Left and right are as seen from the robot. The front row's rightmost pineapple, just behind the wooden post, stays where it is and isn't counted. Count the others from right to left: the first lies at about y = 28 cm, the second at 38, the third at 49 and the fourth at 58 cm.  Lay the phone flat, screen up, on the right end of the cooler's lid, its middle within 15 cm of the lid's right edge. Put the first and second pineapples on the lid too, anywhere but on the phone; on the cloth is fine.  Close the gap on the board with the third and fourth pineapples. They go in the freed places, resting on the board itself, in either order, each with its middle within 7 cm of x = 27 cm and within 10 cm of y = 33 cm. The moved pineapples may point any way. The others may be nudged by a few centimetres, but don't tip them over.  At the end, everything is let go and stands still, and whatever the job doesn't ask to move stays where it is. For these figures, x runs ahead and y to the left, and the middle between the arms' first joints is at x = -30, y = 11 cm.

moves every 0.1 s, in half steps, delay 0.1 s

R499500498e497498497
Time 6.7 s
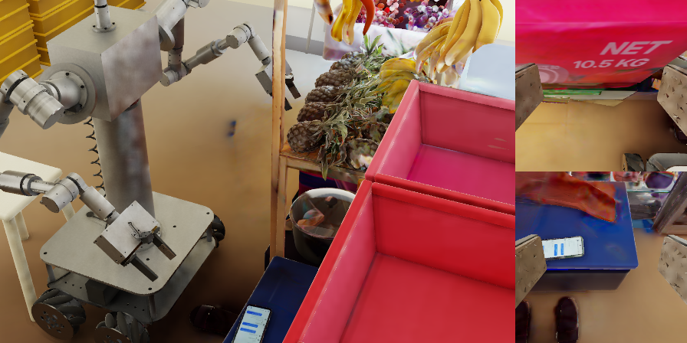C537 R441790537570563467459497409078e307765599 L532789742554582479460502408078e429782793

R495498498498496501500e485490487 L498504501
R488496492494490501500e470478472 L498504501
R480494485490486502500e456466458
R474492481488484503500e447454442
R470488480486482504500e439438430 L498504501
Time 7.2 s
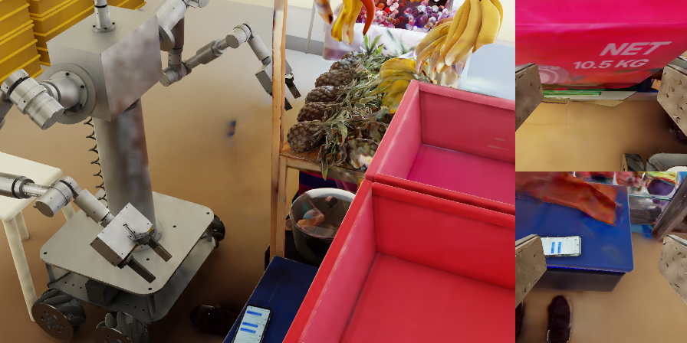C537 R439789534573561469466492406078e300759591 L533789742554582478460502408078e429782793

R468486481487478506500e435422419
R466482482487476506500e438404412
R465478485488474507500e442386405
R467476490489472509500e451370401
R473472494491472508500e465354400
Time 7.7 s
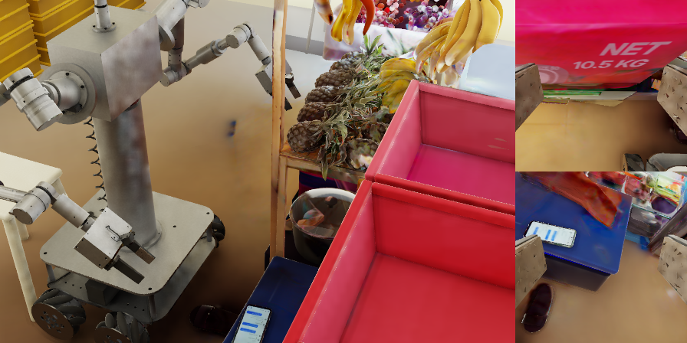C537 R431784529576561477487480403078e286735569 L533789742554582478460502408078e429782793

R477472497492472508500e480342400
R483474501495474509500e503336401
R490478507500476511500e525336402
R497482512502478510500e546338406
R504488514503480512500e568346410
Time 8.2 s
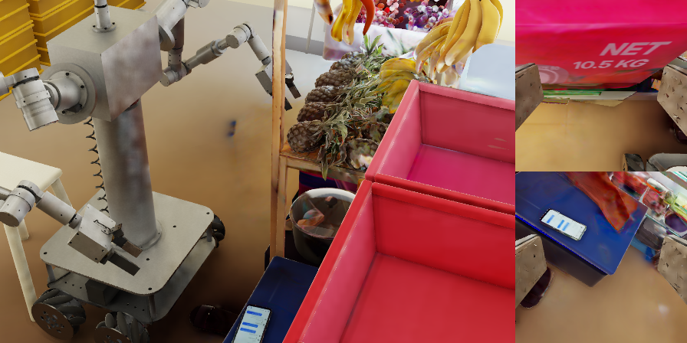C537 R427776528576565492512474404078e285696543 L533789742554582478460502408078e429782793

R510498518504484514500e587360414
R515506520506486513500e601378421
R516516521506488513500e611396430
R517524519507492512500e617414438
R516532521506494513500e616434445
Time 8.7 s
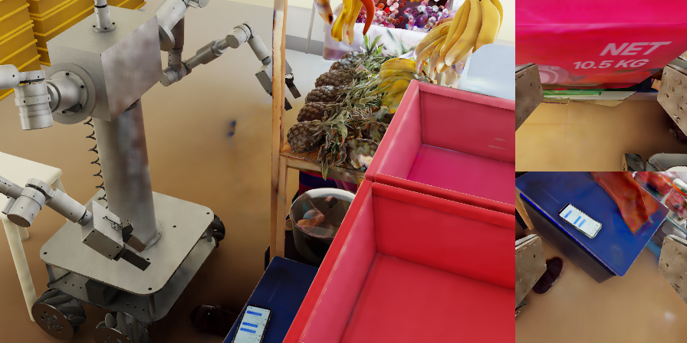C537 R432775531570572504527479406078e309664523 L533789742554582478460502408078e429782793

R511538521508498514500e613452453
R509540525506496513500e597472462
R506536519507500510500e588478471
R503532516504498509500e574486479
R501526513499496507500e556490484
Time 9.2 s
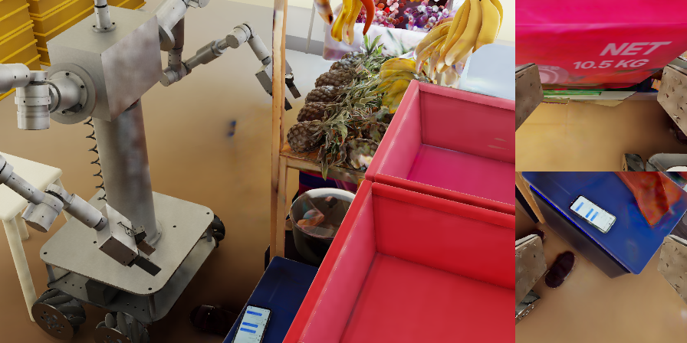C537 R436784535562578509530487405078e333653513 L533789742554582478460502408078e429782793

R496518511501498506500e535496489
R492512506e511500495
R495504504
R497502503
R496502502
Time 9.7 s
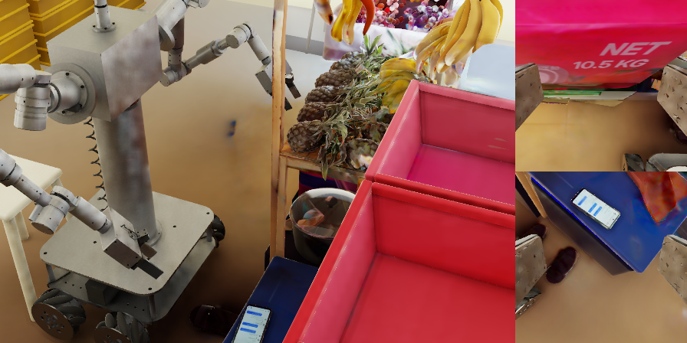C537 R436787536560579509531487406078e341652511 L533789742554582478460502408078e429782793

R496502502
hold
R502504499498498501500e508500499
R513512494493488503500e527502493
R527526486488476507500e554508483
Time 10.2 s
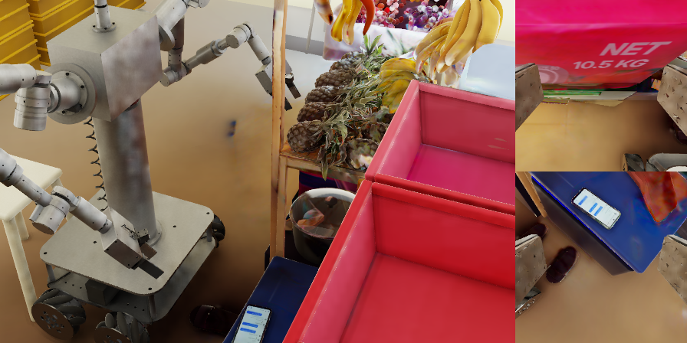C537 R437787536560580510533486407078e343653510 L533789742554582478460502408078e429782793

R546540480483464512500e581516476
R568550481477454512500e605528472
R589558485472446512500e623542473
R601572496476446515500e638558477
R622578510476446515500e646578485
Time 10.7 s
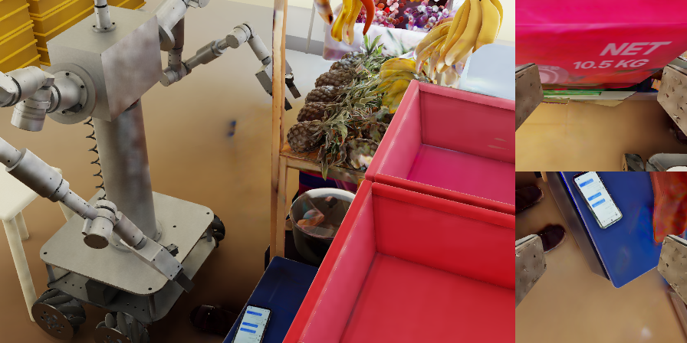C537 R454799531546588513567475431078e367660505 L533789742554582478460502408078e429782793

R639582529477450512500e649600496
R643588549478454510500e644618510
R643592569482460510500e636634526
R632592584487470510500e622646541
R613594595491480510500e605652555
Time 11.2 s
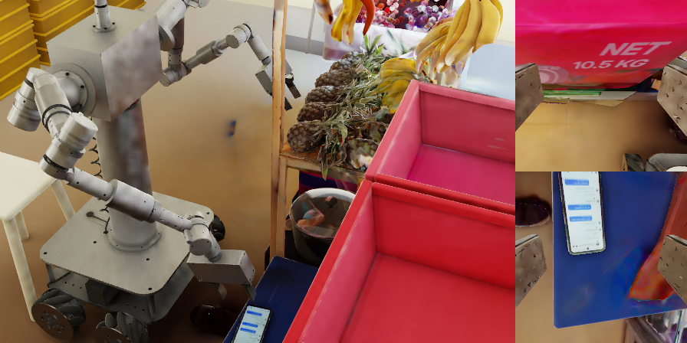C537 R491820541532594511591473469078e403689507 L533789742554582478460502408078e429782793

R586596602495486513500e585652570
R557596602498494516500e567646578
R530594598502500519500e549634583
R503588588505504522500e534618583
R485580581505506522500e521600578
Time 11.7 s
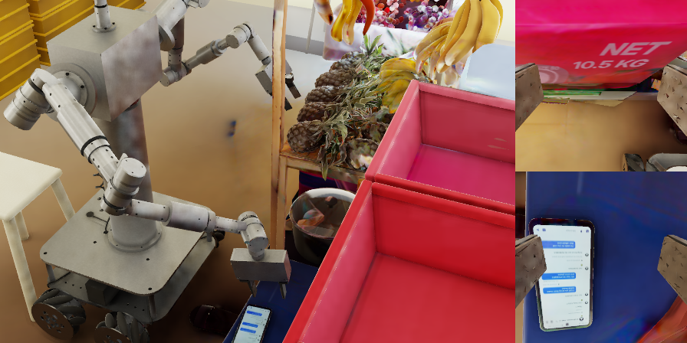C537 R509842563520598510596483477078e422723523 L533789742554582478460502408078e429782793

R475566568504506520500e512580567
R475548552505504517500e507556551
R482528529504502509500e502530530
R492512512e500510511
R497502503
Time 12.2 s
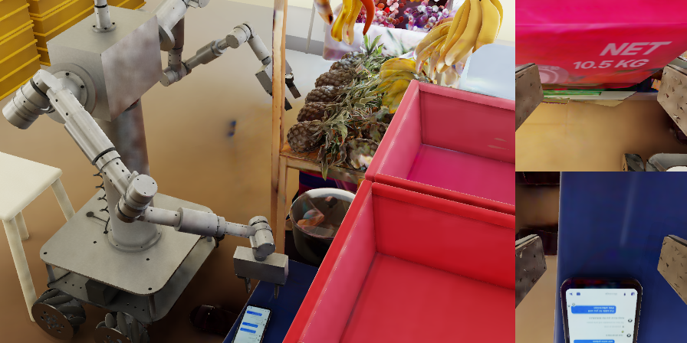C537 R504857579505599514596499473078e425741538 L533789742554582478460502408078e429782793

R500500500
hold
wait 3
R498512496498500501460
R496524495499500503460
R497518499501500502474
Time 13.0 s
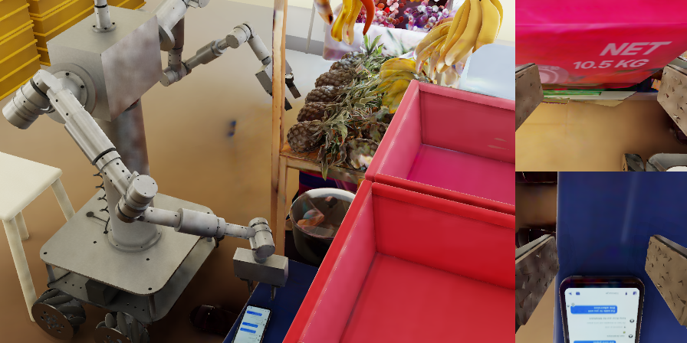C537 R504859578504599513596500472051e425741538 L533789742554582478460502408078e429782793

R497518499500500500491
R496524495
R497520497
R494508487
R492502477500502500500
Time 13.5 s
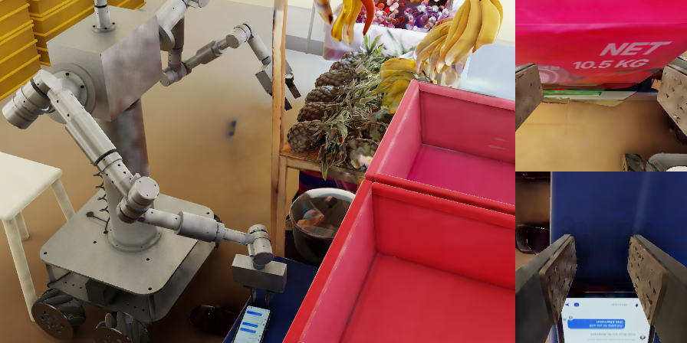C537 R502864577504599513596500473034e425744540 L533789742554582478460502408078e429782793

R490500472
R490500472500504500500
R494500481
R494500481
R491500475
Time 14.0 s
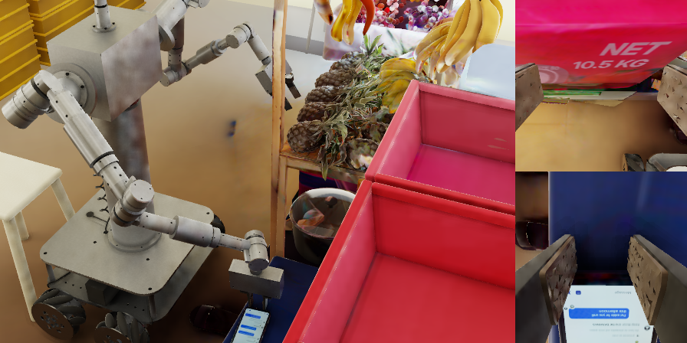C537 R500864572504599513596500471034e422743537 L533789742554582478460502408078e429782793

R492500471500504500500
R492500471
R494502481
R494500481
R491500475500502500500
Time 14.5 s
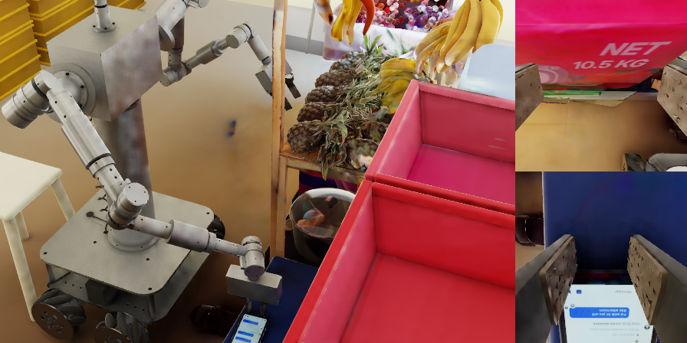C537 R499864566504599513595500469034e420743533 L533789742554582478460502408078e429782793

R489500470
R489500470500504500500
R494500481
R494500481
R492500477
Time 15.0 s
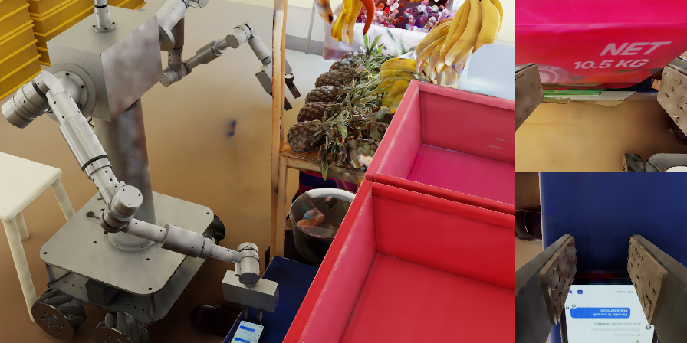C537 R497864560505599513595500467034e417742530 L533789742554582478460502408078e429782793

R490500472500504500500
R490500472
R493500479
R493500479
R494500476500502500500
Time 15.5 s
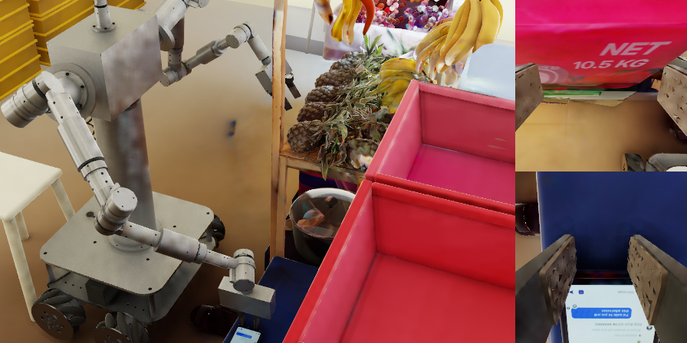C537 R494864554505599513594500466034e415741527 L533789742554582478460502408078e429782793

R492500471
R490500472498504501500
R492502482
R494500481
R491500475
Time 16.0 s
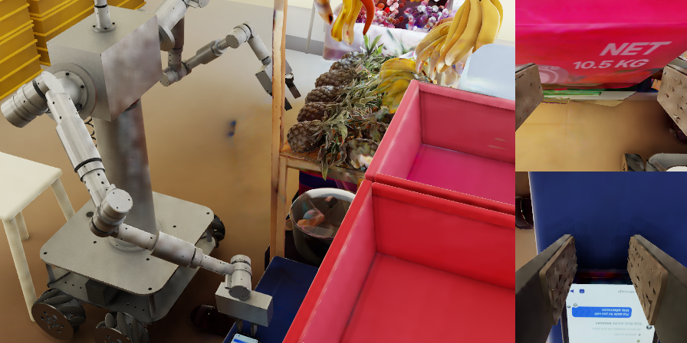C537 R493864548505599513593500464034e412741525 L533789742554582478460502408078e429782793

R490500472500504500500
R490500472
R494500481
R494500481
R491500475500502500500
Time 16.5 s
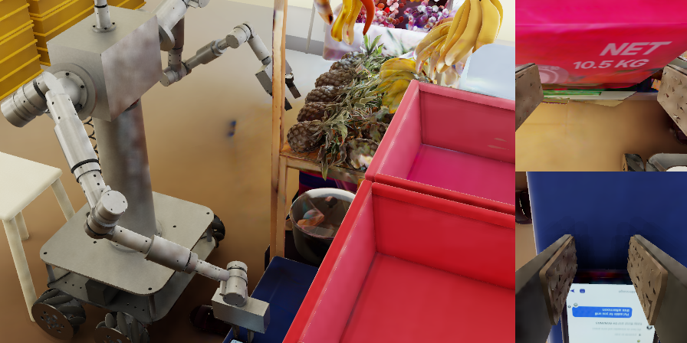C537 R490864542505599513593500462034e410740522 L533789742554582478460502408078e429782793

R490500472
R490500472500504500500
R494500481
R496486500
R497470514
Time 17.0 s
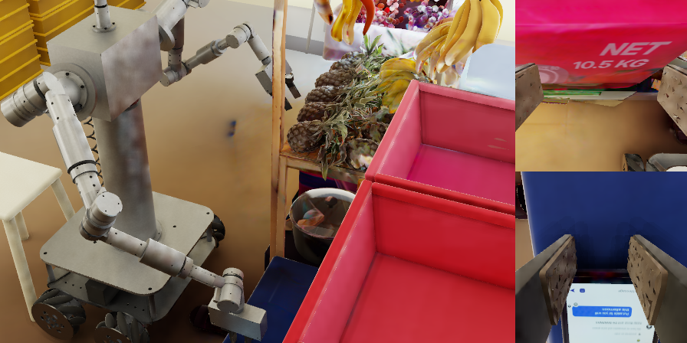C537 R489863537506599513592500460034e408739520 L533789742554582478460502408078e429782793

R501452532500498500528
R502440545500500500528
R502462530500500500511
R502490504
hold
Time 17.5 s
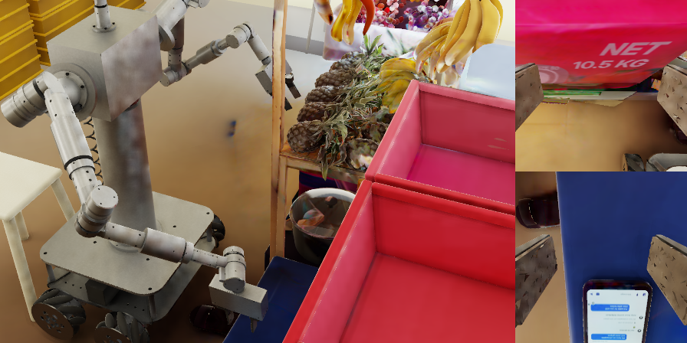C537 R489853545506599513592500460062e407733517 L533789742554582478460502408078e429782793

hold
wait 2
R500484524503504497500
R498468546506510493500
R497452569510514489500
R496440582511518486500
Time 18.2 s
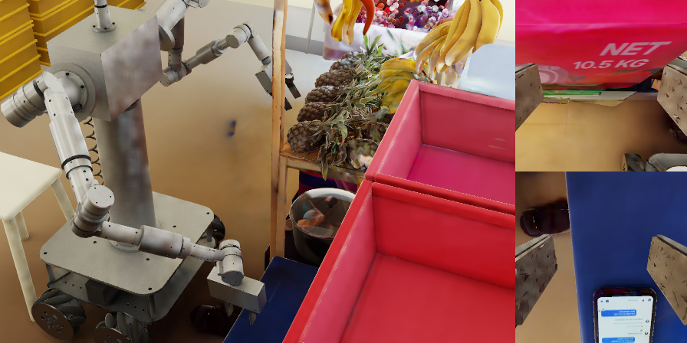C537 R489848551510598516589498455062e405731514 L533789742554582478460502408078e429782793

R496436591511520486500
R497436593511520486500
R497436593513520485500
R497434593513518485500
R495434594511518486500
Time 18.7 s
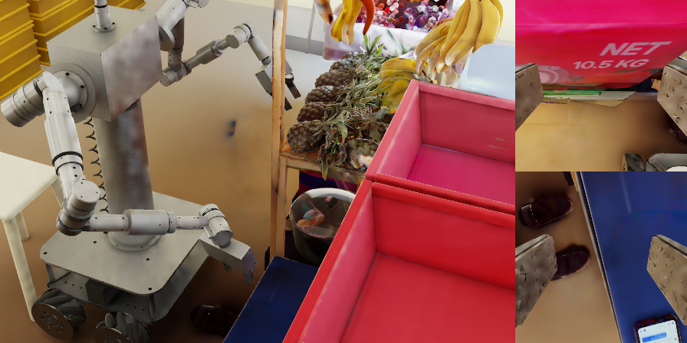C537 R488832576526594524578494438062e401725509 L533789742554582478460502408078e429782793

R497434593511520486500
R498434595513520485500
R498434595513518485500
R498434597511518486500
R500434596511520484500
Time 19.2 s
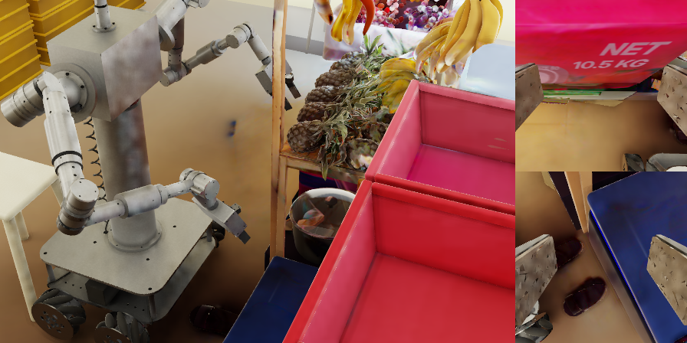C537 R487815600542587527563494423062e402726510 L533789742554582478460502408078e429782793

R504434599513520484500
R504434599511520486500
R508434599511520486500
R511432600511518486500
R514432598510518487500
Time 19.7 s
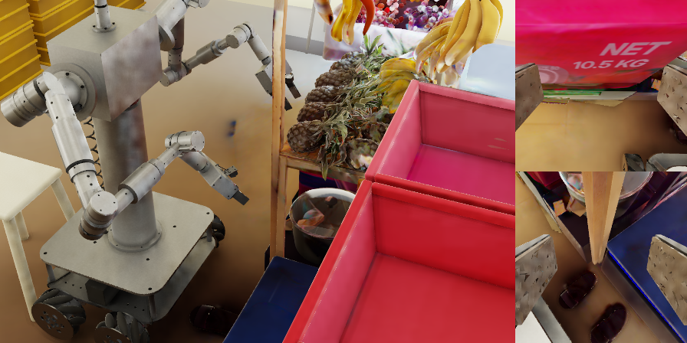C537 R487798625558577526546496411062e409739522 L533789742554582478460502408078e429782793

R519432599510520487500
R523432599508520488500
R528430599508520488500
R535430596506520489500
R540432592504518489500
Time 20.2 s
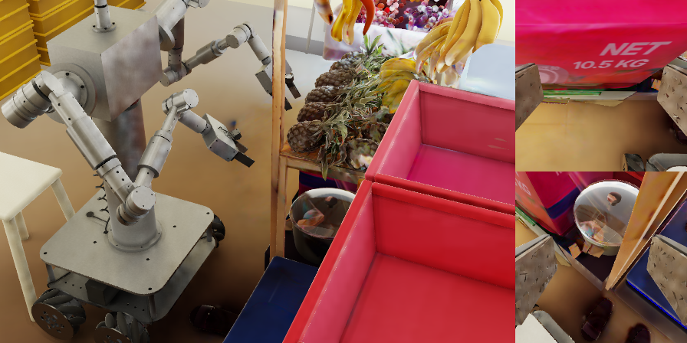C537 R494781650570569519527498404062e424751549 L533789742554582478460502408078e429782793

R547430589504518489500
R552430584503518492500
R562430573502522495500
R572430565502526495500
R580430539504528494500
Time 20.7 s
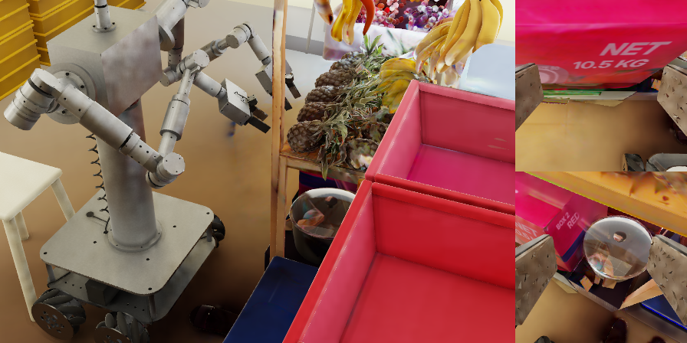C537 R507765668577564507510499401062e437748579 L533789742554582478460502408078e429782793

R588432516503530497500
R588432488503532501500
R584430472503530501500
R582432458503530501500
R580434454503530503500
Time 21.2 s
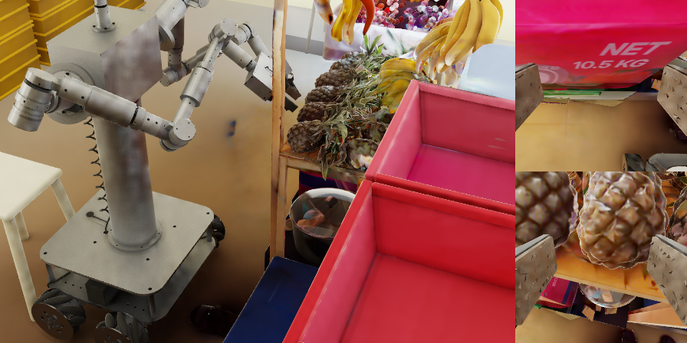C537 R532746668576563485479501402062e444733601 L533789742554582478460502408078e429782793

R567442462503524503500
R556450467503520501500
R530472483502510499500
R508490499
hold
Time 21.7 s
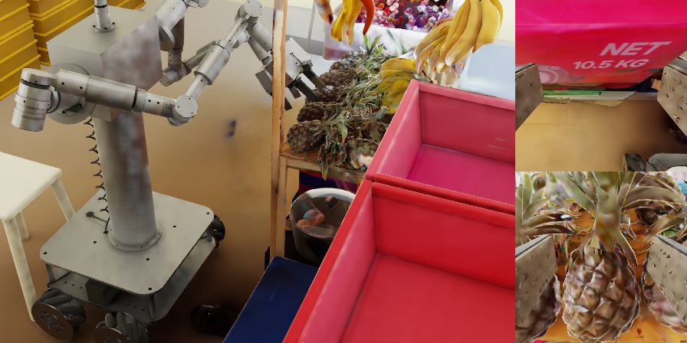C537 R545734660572564473463503407062e447720609 L533789742554582478460502408078e429782793

hold
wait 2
R507508497
R516516491
R519518489
R512512493
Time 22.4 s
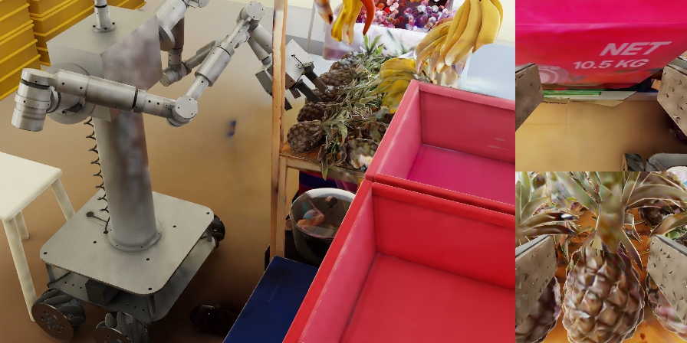C537 R547736660572564474463503407062e447721608 L533789742554582478460502408078e429782793

R512510493
R518514490
R521518489
R512512493
R512512493
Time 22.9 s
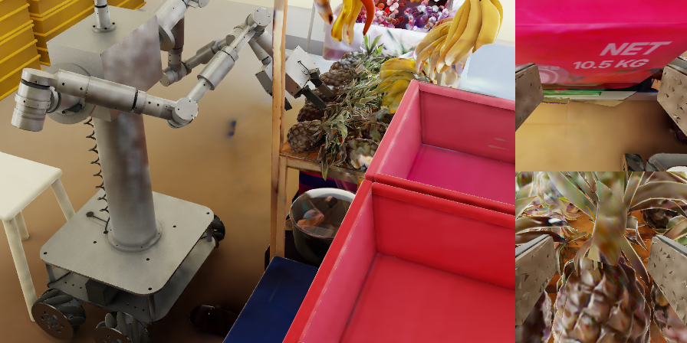C537 R551739657572564474463504407062e447721607 L533789742554582478460502408078e429782793

R518516492
R519518489
R512510493
R512510493
R517514493
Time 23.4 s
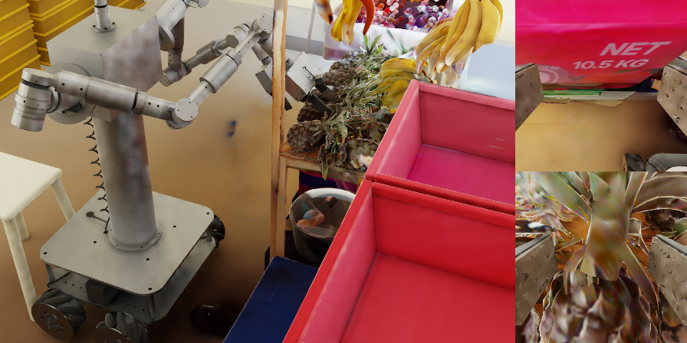C537 R555743656572564474463504407062e447722607 L533789742554582478460502408078e429782793

R516514491
R514512492
R507506497499500503460
R502502499499500503460
R500500500500500500460
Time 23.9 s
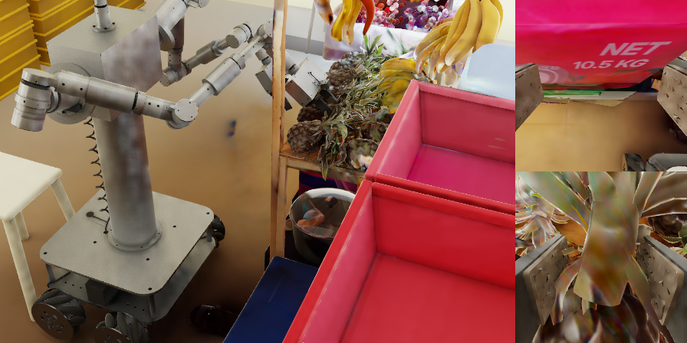C537 R558746654572564473463503407044e447721607 L533789742554582478460502408078e429782793

R500500500500500500470
R500500500500500500471
R500500500500500500471
R496482502
R493464503
R490458502
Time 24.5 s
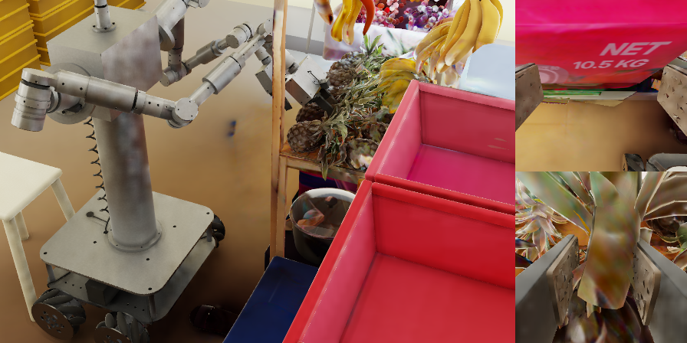C537 R557744654571565473463502407030e448721607 L533789742554582478460502408078e429782793

R493454503
R497474503
R501490502
hold
hold
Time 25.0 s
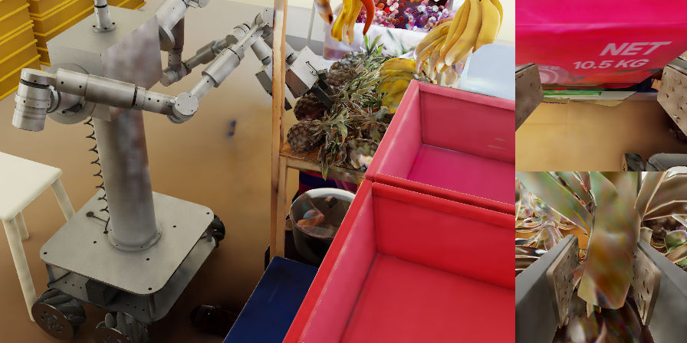C537 R556738654571565473463502407030e448718607 L533789742554582478460502408078e429782793

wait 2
R476482515501496497490
R453464527499492494490
R434450539499486492490
R421444545499482492490
R420442546500476489490
R425444543498470486490
